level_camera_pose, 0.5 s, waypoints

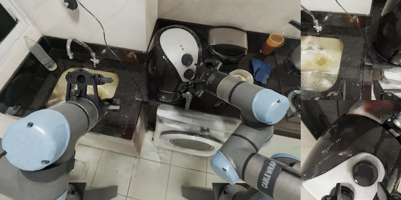R 170 507 381, -38 54 75, -49 57 -66, 58. L -146 464 237, 5 79 61, 100 0 -7, 46. Camera 773, 0 89 45, 100 0 0
R543627345462554575451557434058 L464616309505579561600500493046

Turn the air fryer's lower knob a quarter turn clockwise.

R543631344460549578450560437058
